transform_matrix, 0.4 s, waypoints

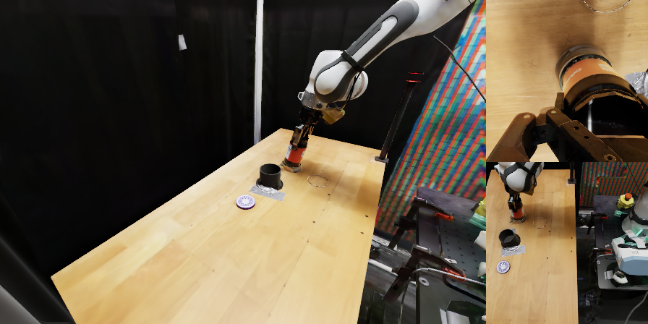R 639 -45 110, 17 6 -98, -1 100 6, 71. Camera 347 663 460, 55 -67 -50, -77 -64 0
matrix: -0.985 -0.011 0.174 0.639 -0.001 0.998 0.058 -0.045 -0.174 0.057 -0.983 0.110; gripper: 0.071

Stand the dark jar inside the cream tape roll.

matrix: -1.000 0.001 0.005 0.658 0.001 1.000 -0.003 -0.047 -0.005 -0.003 -1.000 0.094; gripper: 0.031
